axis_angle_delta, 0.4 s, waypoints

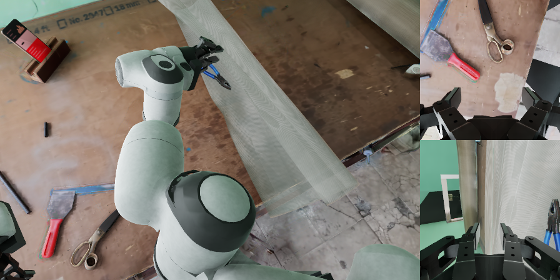R 753 -278 207, 31 -88 -35, -9 34 -94, 30. L 316 311 197, -1 0 -100, -93 -35 1, 85. Camera 167 -65 812, 43 -15 -89, -30 -95 1

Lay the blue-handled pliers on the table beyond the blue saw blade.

right position: -2.2 5.2 0.0; rotation: 0.96 0.06 0.27 6.7; gripper: 3.1
left position: 0.0 0.0 0.0; rotation: 0.00 -0.85 -0.52 0.1; gripper: 8.5
